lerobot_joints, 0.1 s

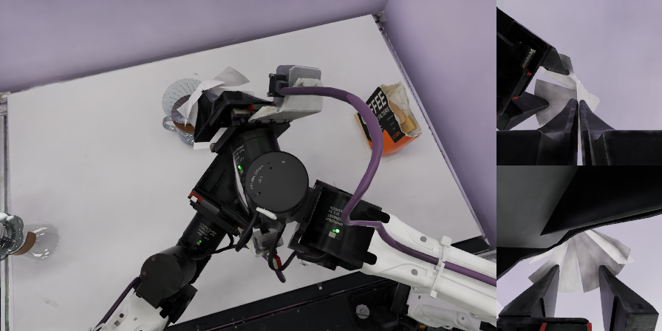R joints 51 88 81 4 50 30, 376 -28 391, 100 2 0, -2 88 48, 50. L joints -51 88 39 67 -1 100, 313 -16 322, 61 -73 30, 32 -12 -94, 0. Camera 138 -3 781, 31 -8 -95, -25 -97 0
{"right_j1.pos": 50.5, "right_j2.pos": 87.5, "right_j3.pos": 81.2, "right_j4.pos": 4.0, "right_j5.pos": 49.9, "right_j6.pos": 29.7, "right_grip.pos": 57, "left_j1.pos": -51.0, "left_j2.pos": 88.4, "left_j3.pos": 38.7, "left_j4.pos": 67.2, "left_j5.pos": -0.6, "left_j6.pos": 99.8, "left_grip.pos": 0}

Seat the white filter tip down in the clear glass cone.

{"right_j1.pos": 50.4, "right_j2.pos": 87.7, "right_j3.pos": 81.6, "right_j4.pos": 3.1, "right_j5.pos": 50.2, "right_j6.pos": 30.6, "right_grip.pos": 58, "left_j1.pos": -51.0, "left_j2.pos": 88.4, "left_j3.pos": 38.7, "left_j4.pos": 67.2, "left_j5.pos": -0.6, "left_j6.pos": 99.8, "left_grip.pos": 0}
